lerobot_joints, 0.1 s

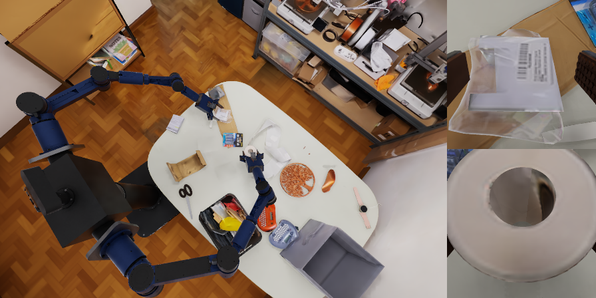R joints -18 50 -48 145 41 -66, 687 -242 87, 34 55 -76, 85 -53 -1, 71. L joints 14 76 -34 45 -30 -130, 699 53 64, 41 -57 -72, -83 -56 -2, 74. Camera 413 -342 1341, 13 16 -98, 79 -61 0
{"right_j1.pos": -17.6, "right_j2.pos": 50.1, "right_j3.pos": -48.5, "right_j4.pos": 144.8, "right_j5.pos": 41.3, "right_j6.pos": -65.6, "right_grip.pos": 95, "left_j1.pos": 14.2, "left_j2.pos": 76.0, "left_j3.pos": -34.3, "left_j4.pos": 44.9, "left_j5.pos": -30.0, "left_j6.pos": -129.6, "left_grip.pos": 98}

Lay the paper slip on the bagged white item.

{"right_j1.pos": -16.6, "right_j2.pos": 40.5, "right_j3.pos": -58.2, "right_j4.pos": 145.9, "right_j5.pos": 45.0, "right_j6.pos": -70.0, "right_grip.pos": 75, "left_j1.pos": 13.9, "left_j2.pos": 62.2, "left_j3.pos": -53.0, "left_j4.pos": 51.1, "left_j5.pos": -29.0, "left_j6.pos": -124.5, "left_grip.pos": 92}
